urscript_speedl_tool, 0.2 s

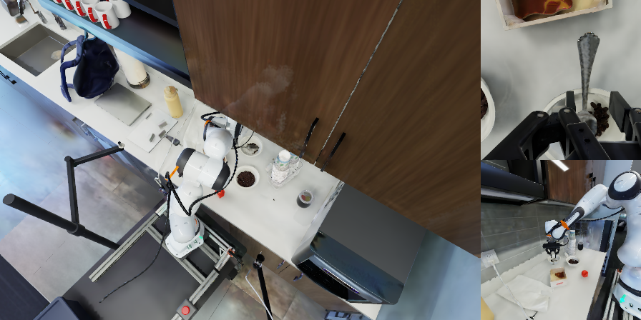R -29 1460 873, 2 100 0, -6 1 100, 35. Camera 1602, 0 89 45, 100 0 0

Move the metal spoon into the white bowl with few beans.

speedl(in_tool([0.000, -0.001, -0.010, 0.00, 0.00, 0.00]), a=5)
rq_move(153)
